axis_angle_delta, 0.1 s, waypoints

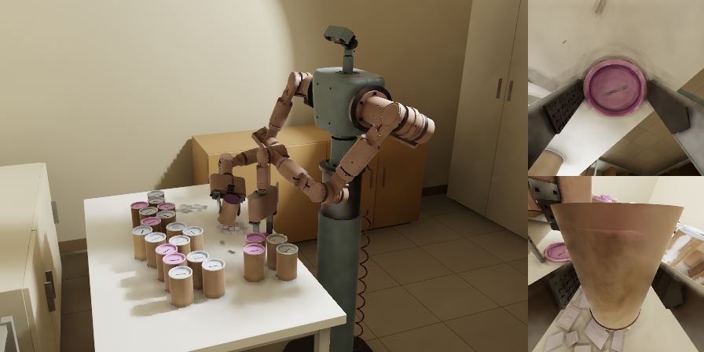R 445 -97 86, 22 90 -37, 96 -15 22, 70. L 343 18 13, -1 0 -100, -81 -58 1, 77. Camera 935 1683 905, -32 -88 -34, -94 34 0

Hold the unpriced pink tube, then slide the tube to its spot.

right position: 0.0 -0.2 -0.2; rotation: 0.84 -0.03 -0.54 0.2; gripper: 6.0
left position: 0.1 0.1 0.0; rotation: -0.05 -0.98 0.17 0.4; gripper: 8.2
